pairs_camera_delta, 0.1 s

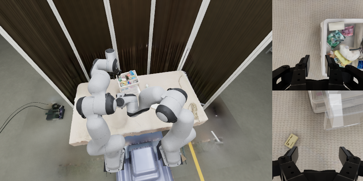R -131 130 1258, -3 13 99, 100 -9 4, 69. L -200 -129 1246, 0 54 84, 94 -28 18, 27. Camera 1248, -2 -56 -83

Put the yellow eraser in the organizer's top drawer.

R: position x=-27 y=+16 z=+21 rotation rx=-5.1 ry=+6.4 rz=+8.4 grip=-10 | L: position x=-46 y=+7 z=-12 rotation rx=-1.2 ry=+1.3 rz=+0.2 grip=-1
